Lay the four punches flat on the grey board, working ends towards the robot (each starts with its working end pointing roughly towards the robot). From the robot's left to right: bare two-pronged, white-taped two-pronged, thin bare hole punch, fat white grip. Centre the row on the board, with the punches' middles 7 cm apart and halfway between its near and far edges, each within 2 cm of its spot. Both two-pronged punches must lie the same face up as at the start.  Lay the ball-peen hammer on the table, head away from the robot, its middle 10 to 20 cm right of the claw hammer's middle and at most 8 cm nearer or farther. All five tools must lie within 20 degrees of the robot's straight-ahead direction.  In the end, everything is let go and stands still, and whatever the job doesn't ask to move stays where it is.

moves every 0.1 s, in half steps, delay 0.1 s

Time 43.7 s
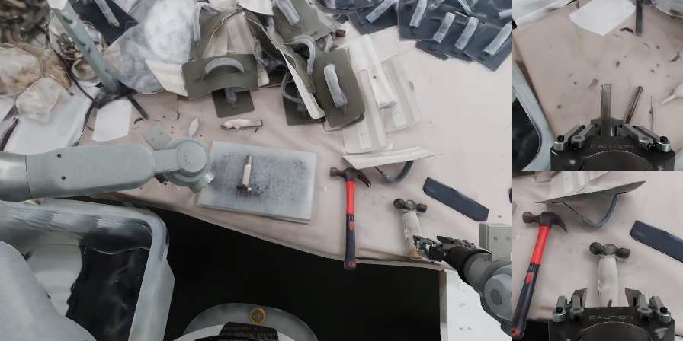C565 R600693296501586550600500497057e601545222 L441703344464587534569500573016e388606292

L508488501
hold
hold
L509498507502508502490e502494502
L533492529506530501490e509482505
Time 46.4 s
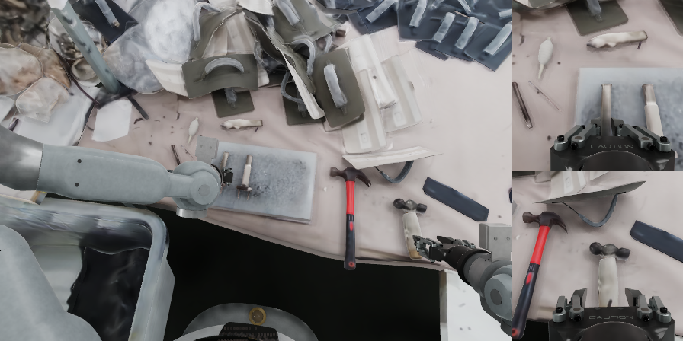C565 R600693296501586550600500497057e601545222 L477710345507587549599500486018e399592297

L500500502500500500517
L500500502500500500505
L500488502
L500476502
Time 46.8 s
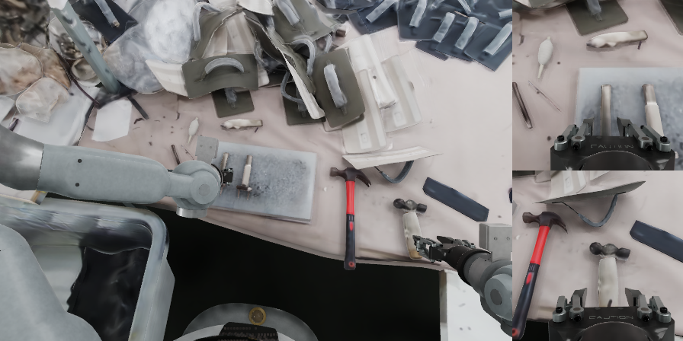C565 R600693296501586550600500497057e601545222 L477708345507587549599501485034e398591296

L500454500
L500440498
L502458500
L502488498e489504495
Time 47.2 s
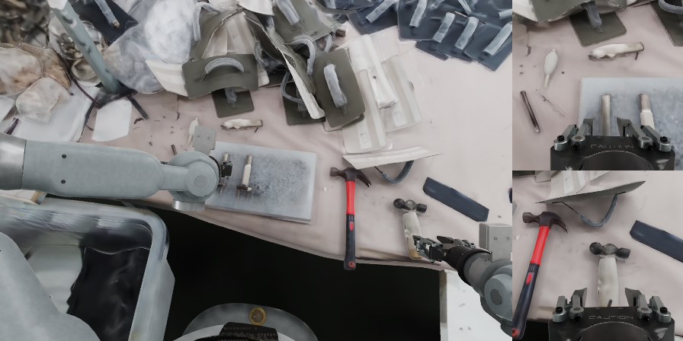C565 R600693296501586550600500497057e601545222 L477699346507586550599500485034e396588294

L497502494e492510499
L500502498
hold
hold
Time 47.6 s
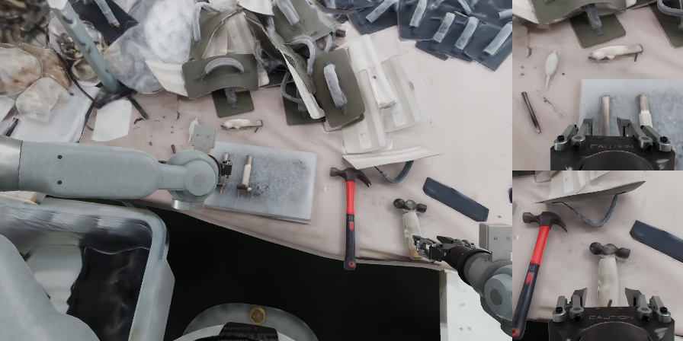C565 R600693296501586550600500497057e601545222 L477700345507587549599500486034e394591293

L468506516502480498500e485518496
L386520541504436498500e458552484
L315540536500404498500e441572472
L338538510496420500500e451556471
L426518500496464500500e478524486
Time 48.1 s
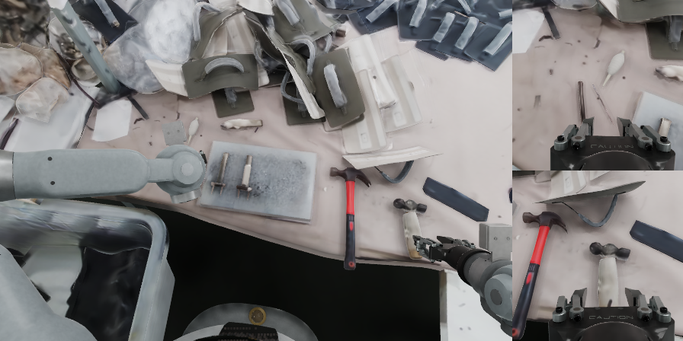C565 R600693296501586550600500497057e601545222 L448706350481587546593500538034e388598290

L488502503500494498500
hold
hold
hold
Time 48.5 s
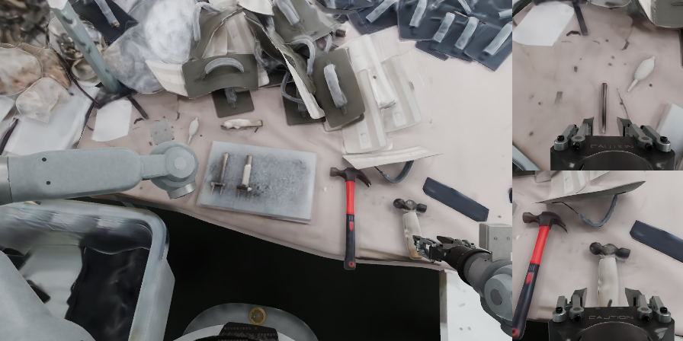C565 R600693296501586550600500497057e601545222 L446706351480587546592500540034e386601289

hold
L497504506
L494508515
L488514517
L488516517
L488516517500502502500
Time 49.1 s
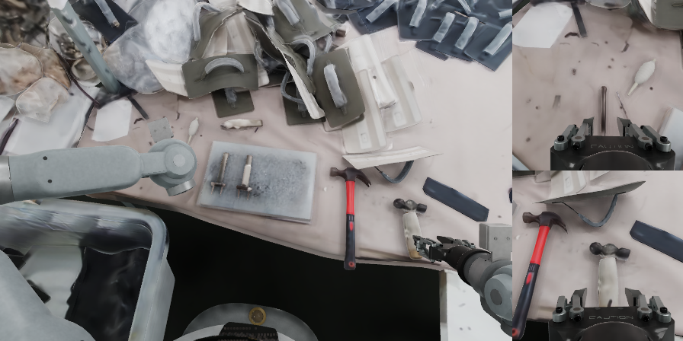C565 R600693296501586550600500497057e601545222 L445708353481587546592499540034e386602289

L490516517e496520500
L492518515e496524500
L490518515
L492518515
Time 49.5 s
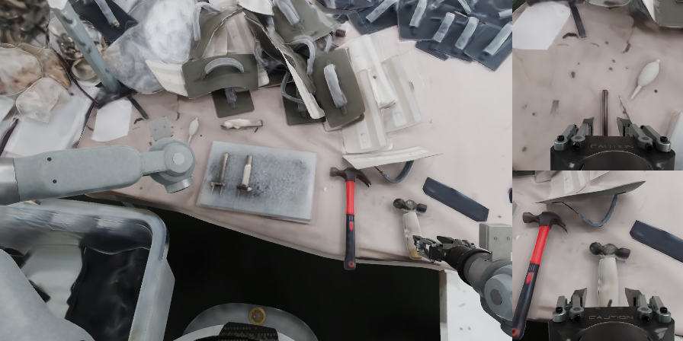C565 R600693296501586550600500497057e601545222 L443712356481587546592500539034e385605289

L493520511
L495520509
L495516507
L496510502500500500466e496516498
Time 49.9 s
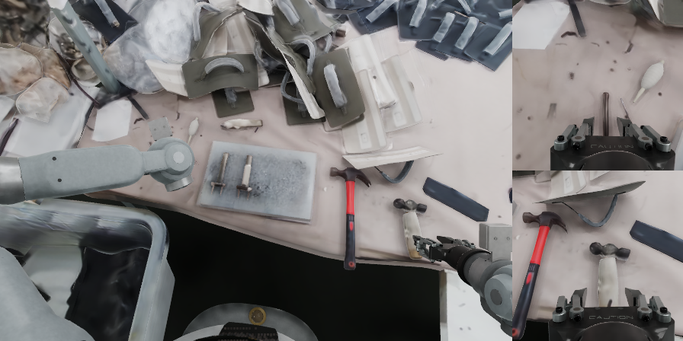C565 R600693296501586550600500497057e601545222 L442715358481586546592500539029e386607289

L500504500500500500466e496516496
L498502498498500500477
L498500500500500500492
L498494500500498500492
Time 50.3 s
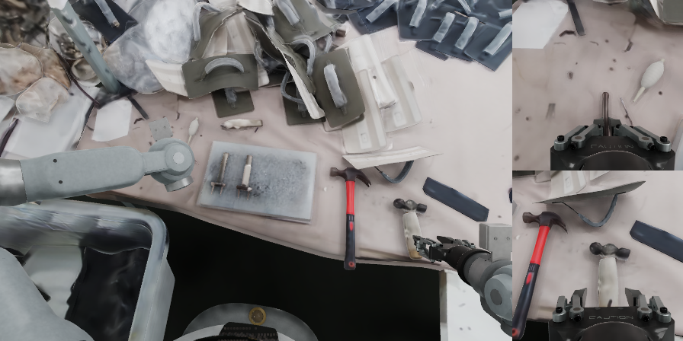C565 R600693296501586550600500497057e601545222 L442716358481587546592500539009e385608289

L498488500500498500492
L504466500
L506450499
L516438498
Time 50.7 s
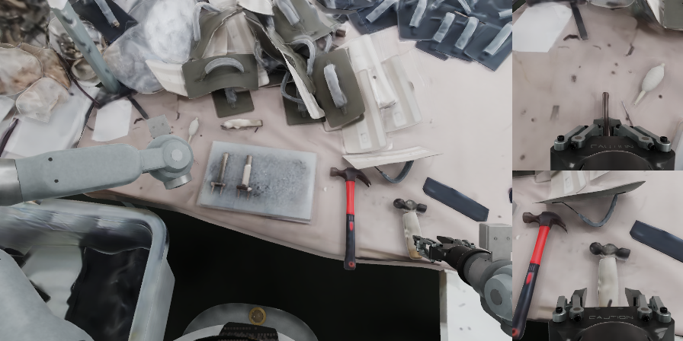C565 R600693296501586550600500497057e601545222 L442710358480587546592500539009e385606288

L521438494
L518464496
L508490499
L502502498
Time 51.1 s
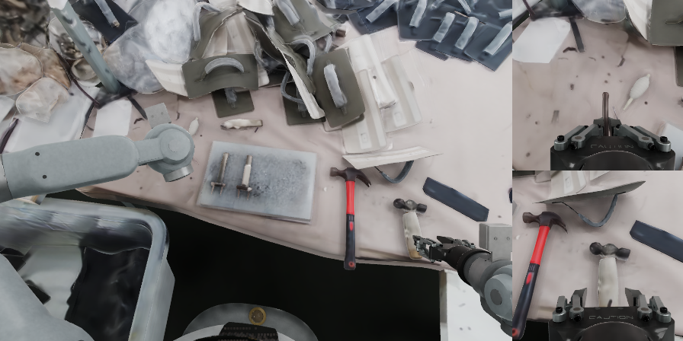C565 R600693296501586550600500497057e601545222 L445702358480586546592500539009e385603288

L502502498
L502502498
L502502498
L502500498
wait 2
L530500499500508500492e513500513
L604498495500526502492e551504545
L693496479500546504492e597512580
L752498452500558502492e633520592
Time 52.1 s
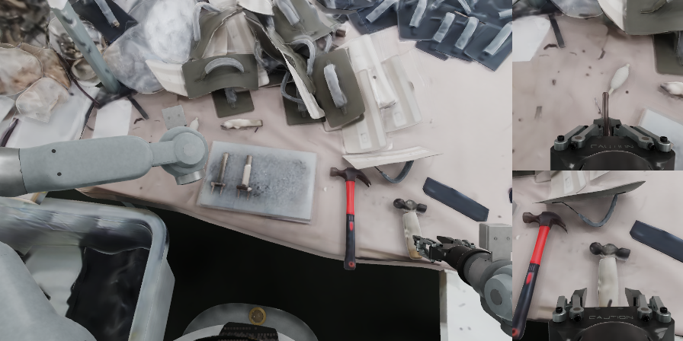C565 R600693296501586550600500497057e601545222 L466702356487586549597502523009e395604296

L763500421500560498492e644528581
L721498409500552496492e627528559
L643496432500534496492e584520531
L555496474500512498492e533508510
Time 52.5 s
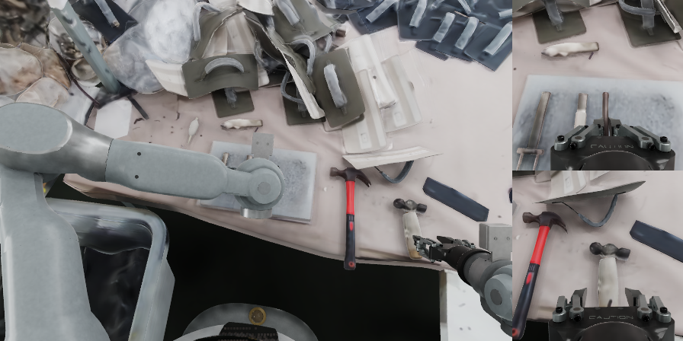C565 R600693296501586550600500497057e601545222 L511702339507587549599500486009e418609309

L508498499
L498498504
L498498504
L498498504
L498498504
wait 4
L500510500
L502518500
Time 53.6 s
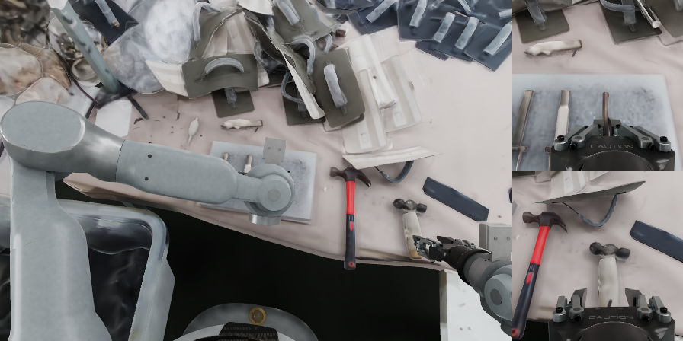C565 R600693296501586550600500497057e601545222 L512703339507587549599500486009e421609310

L502524500
L504524500e515490504
L502524500e517486504
L500522500
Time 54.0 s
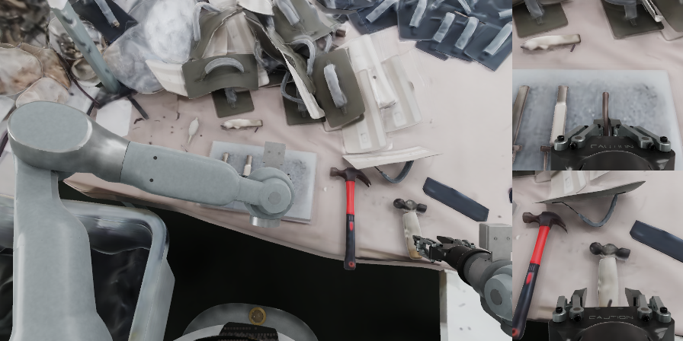C565 R600693296501586550600500497057e601545222 L512707339507587549599500486009e423610310

L500522500
L502518500
L502510500502500500540
L502504500502500500540
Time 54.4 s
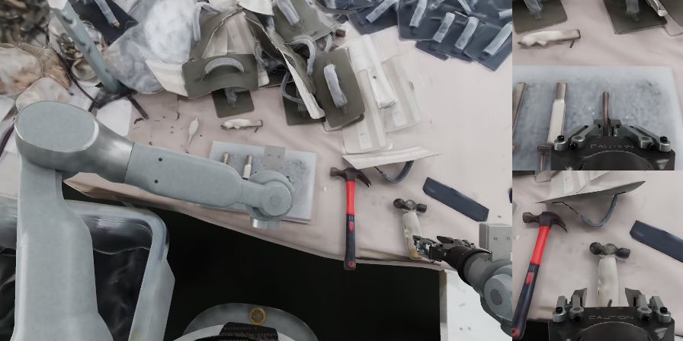C565 R600693296501586550600500497057e601545222 L512710340507587550599500486025e424610310

L502502498500502500533e508486501
L500502498500502500514e508484501
L500488498
L502478496
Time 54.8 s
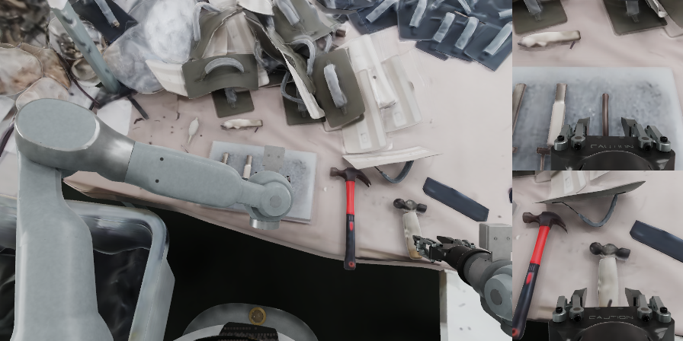C565 R600693296501586550600500497057e601545222 L512709339507586550599500486047e424607310

L504454500
L500438500
L502458500
L502488498
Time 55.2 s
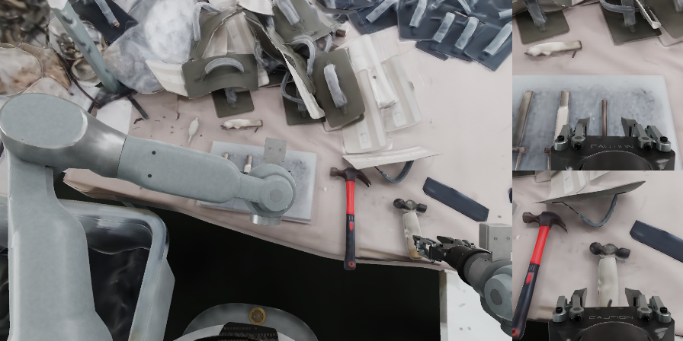C565 R600693296501586550600500497057e601545222 L512700340507586550599500486047e423604310

L498504496
L498502496
hold
hold
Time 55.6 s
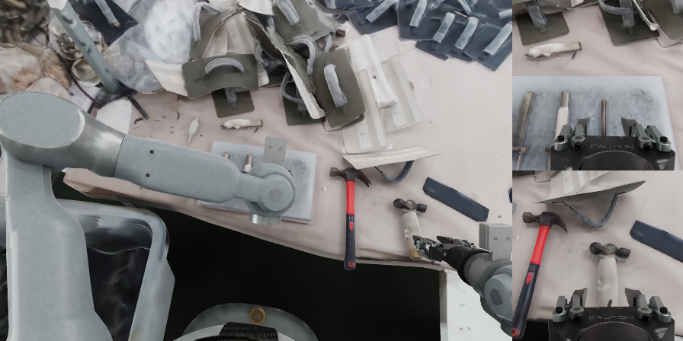C565 R600693296501586550600500497057e601545222 L512700339507586550599500486047e422603309

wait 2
L492500519e490498497
L463496568506502497500e454496485
L417494624512504497500e410492468
L363496648510504499500e380492449
